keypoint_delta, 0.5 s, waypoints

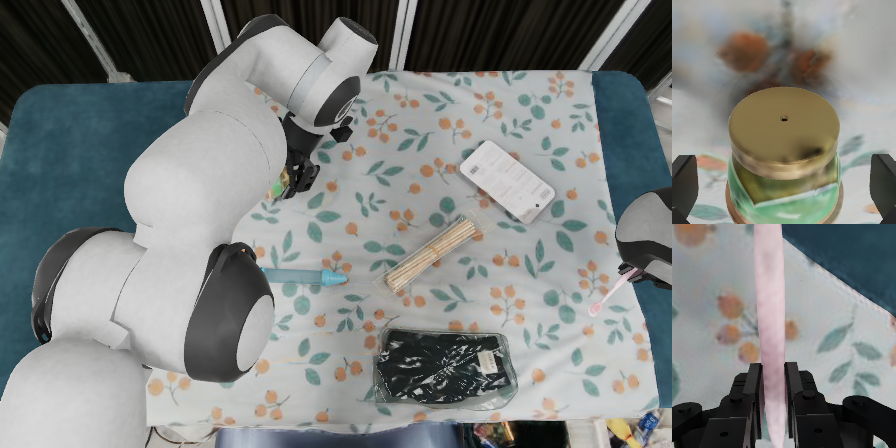R 490 754 214, 0 100 -1, 66 0 -75, 11. L -118 823 419, -47 82 -34, 58 -1 -81, 81. Camera 863, 0 93 37, 100 0 0

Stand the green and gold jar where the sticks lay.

R500500500507500492493500508 L498505498475502538526500466
